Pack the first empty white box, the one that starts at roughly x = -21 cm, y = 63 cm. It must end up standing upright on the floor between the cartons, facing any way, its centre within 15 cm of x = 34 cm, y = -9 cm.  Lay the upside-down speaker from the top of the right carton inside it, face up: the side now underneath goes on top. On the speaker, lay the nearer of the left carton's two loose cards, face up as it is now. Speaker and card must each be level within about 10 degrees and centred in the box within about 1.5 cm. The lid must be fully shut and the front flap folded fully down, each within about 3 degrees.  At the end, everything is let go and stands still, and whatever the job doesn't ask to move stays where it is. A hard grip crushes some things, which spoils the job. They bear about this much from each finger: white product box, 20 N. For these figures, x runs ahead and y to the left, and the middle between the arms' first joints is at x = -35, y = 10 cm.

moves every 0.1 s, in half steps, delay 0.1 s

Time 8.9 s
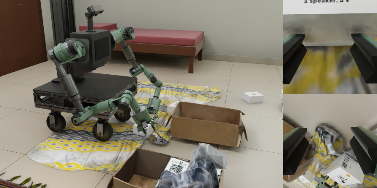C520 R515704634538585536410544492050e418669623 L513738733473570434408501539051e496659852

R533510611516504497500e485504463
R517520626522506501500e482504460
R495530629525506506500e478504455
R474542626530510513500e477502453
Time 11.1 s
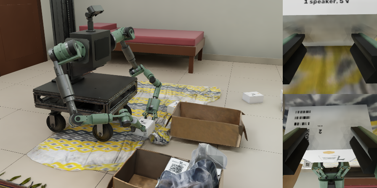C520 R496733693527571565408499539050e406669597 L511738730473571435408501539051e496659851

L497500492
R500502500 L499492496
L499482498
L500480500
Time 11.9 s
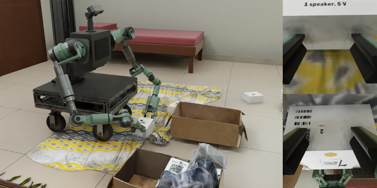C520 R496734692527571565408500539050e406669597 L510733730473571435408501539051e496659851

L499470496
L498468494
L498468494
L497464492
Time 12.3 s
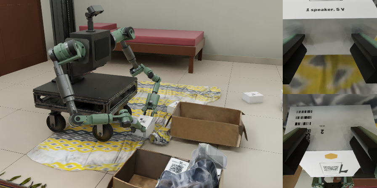C520 R496734692528571565408500539050e406669597 L510726729473571435408501539051e497658852

L497464491
L495464487
L495462485
L493460481
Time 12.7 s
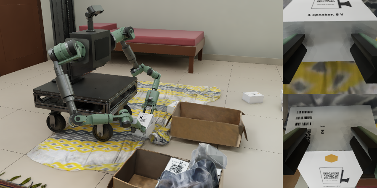C520 R496734692528571565408500539050e406669597 L509718727473571435408501539051e499658852

L492460477
L491460475
L491460475
L489460474
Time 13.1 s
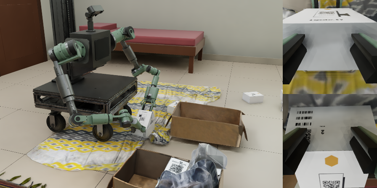C520 R496734691528571565408500539050e406669597 L507708721473571435408501538051e501658847

L488462472
L487464469
L486466467
L485468463
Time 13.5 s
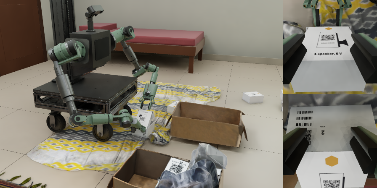C520 R496734692528571565408500539050e406669597 L504700715473571434408501538051e503659841

L485472463
L484474461
L483476459
L483480457
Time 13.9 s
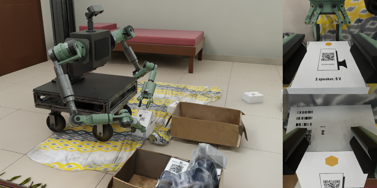C520 R496734692528571565408500539050e406669597 L501696707473571434408501538051e504660834

L482484455
L482486455
L480488456
L480492454
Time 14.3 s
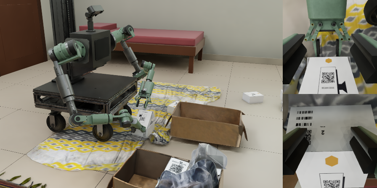C520 R496734692528571565408500539050e406669597 L496691697473570434408501539051e504661823

L481496454
L480500456
L480502456
L481504458
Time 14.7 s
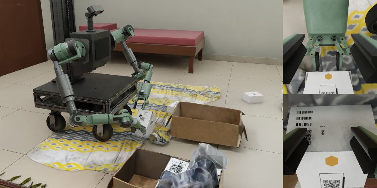C520 R496734692528571565408500539050e406669597 L492692687473571434408501539051e503662813

L483504459
L487482469
L489462476
L503466508
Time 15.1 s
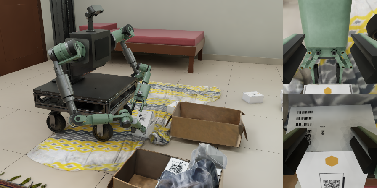C520 R496734692528571565408500539050e406669597 L489689680473571435408500539051e503661809

L518476538e524492532
L537480580e530492568
L549478610504500499500
L551514615522500496500
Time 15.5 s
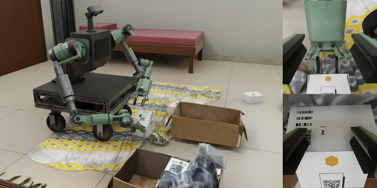C520 R496734692528571565408500539050e406669597 L495683695473571435408501539051e509659814

L548548612538502495500
L542576595552504492500
L534596577561506491500
L526574555546504492500e519482445
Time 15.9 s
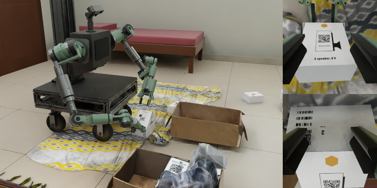C520 R496734692528571565408500539050e406669597 L504699717476591466409490540051e517654817

L516544533528502496500e505494460
L507522514515500499500
L501504504
hold
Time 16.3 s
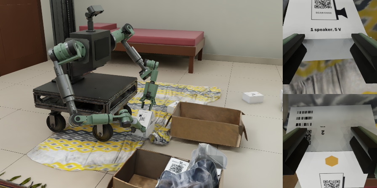C520 R496734692528571565408500539050e406669597 L507706721477595479409486538051e519652813

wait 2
L507508508484500502500
L514516516470498504500
L524526532454494508500
L529532539438494509500
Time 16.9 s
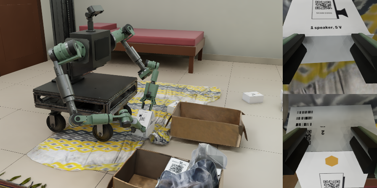C520 R496734692528571565408500539050e406669597 L508707722475590463409492541051e514654825

L530548549448492510500
L528564556463492509500
L518568538481494507500
L507568521497496503500
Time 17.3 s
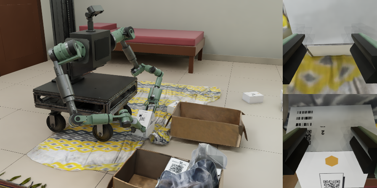C520 R496734692528571565408500539050e406669597 L515720734473570434408500538051e498658852

L494546489
L484530467
L486496467
L491468474504500499500
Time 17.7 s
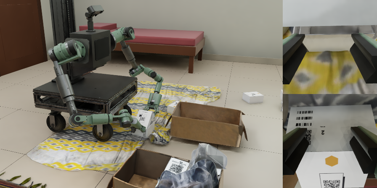C520 R496734692528571565408500539050e406669597 L513726729473569433408501538051e496659851

L493454479513500495500
L495444480518500491500
L491438474526502489500
L490440472532502489500
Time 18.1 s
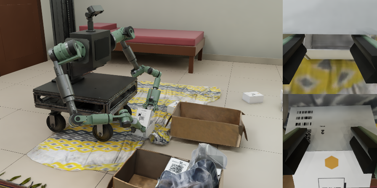C520 R496734692528571565408500539050e406669597 L511715725476580445407498537051e502659842

L488438460523504492500
L488444455513502495500
L482450449506500500500e518498419
L477454442e509498425
